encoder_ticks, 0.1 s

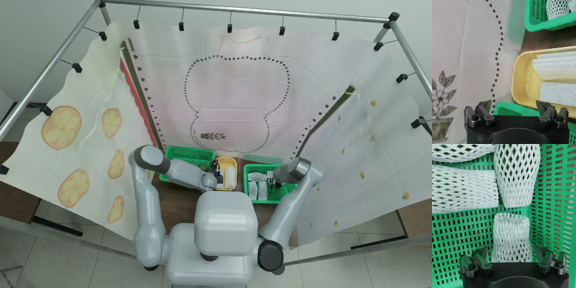R joints -131 -60 29 87 63 -10 -7, 508 -444 37, 26 -19 -95, 96 -4 27, 82. L joints -49 -78 106 -112 -88 37 -41, 513 -23 214, 69 -20 -70, -72 -7 -69, 80. Camera -86 -4 1468, 52 0 -85, 3 -100 2
559,1371,2374,3040,2760,1940,1967,82,1493,1159,3248,773,1043,2474,1584,80

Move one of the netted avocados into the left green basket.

558,1369,2375,3040,2762,1939,1967,76,1493,1159,3248,773,1043,2474,1584,79
